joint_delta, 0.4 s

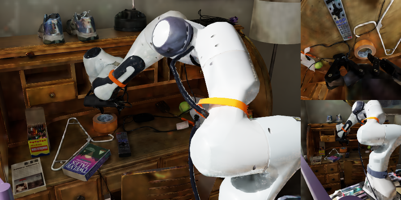R joints -24 51 28 -83 -56 134 75, 774 -84 106, 23 -31 -92, 70 71 -6, 73. Camera -272 450 715, 73 -53 -43, -58 -81 0

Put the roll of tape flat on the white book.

R499516485513492540532501
